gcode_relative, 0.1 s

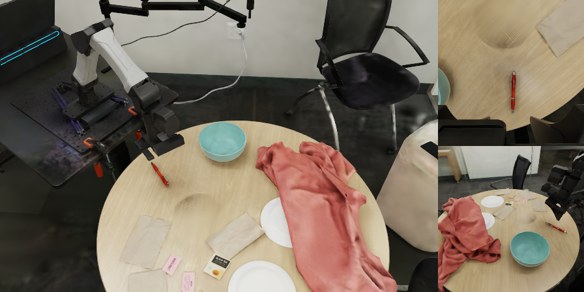R 386 -26 113, 17 -5 -98, -31 -95 0, 74. Camera 1086 -581 1070, -42 54 -73, 79 61 -1

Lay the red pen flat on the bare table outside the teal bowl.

M2
